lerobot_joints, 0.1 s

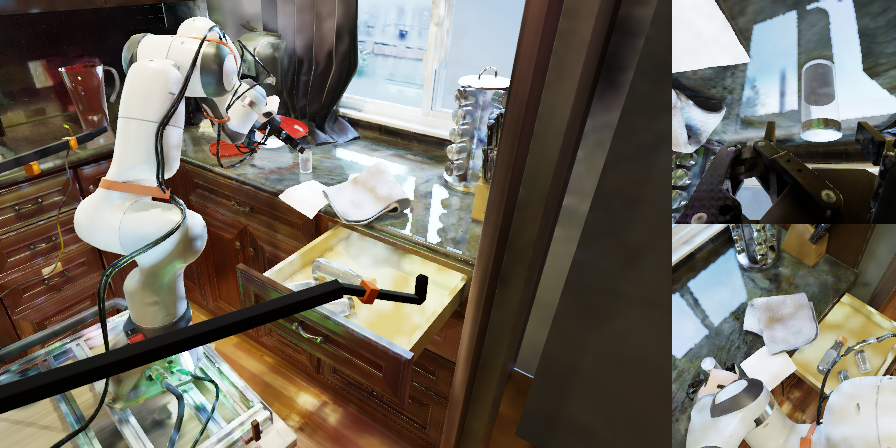R joints 29 25 8 -101 -67 137 97, 663 357 97, 68 -21 -70, 26 96 -4, 77. Camera -223 -762 639, 59 62 -51, 73 -69 0
{"j1.pos": 28.6, "j2.pos": 24.7, "j3.pos": 8.3, "j4.pos": -101.1, "j5.pos": -67.0, "j6.pos": 136.9, "j7.pos": 96.7, "grip.pos": 88}

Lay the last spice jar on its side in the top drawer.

{"j1.pos": 27.8, "j2.pos": 30.5, "j3.pos": 6.9, "j4.pos": -96.7, "j5.pos": -69.4, "j6.pos": 140.9, "j7.pos": 99.0, "grip.pos": 88}
